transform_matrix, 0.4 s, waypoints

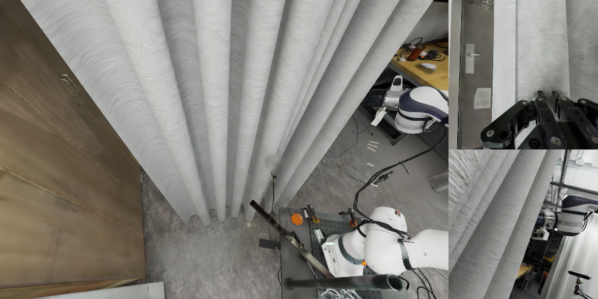R 582 127 558, 52 75 -41, -82 57 0, 14. Camera -182 588 1143, 55 7 -83, 13 -99 0
matrix: -0.235 -0.824 0.516 0.582 -0.338 0.567 0.751 0.127 -0.911 0.002 -0.412 0.558; gripper: 0.014

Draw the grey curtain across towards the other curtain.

matrix: -0.242 -0.821 0.517 0.585 -0.348 0.571 0.744 0.129 -0.906 0.000 -0.424 0.556; gripper: 0.000
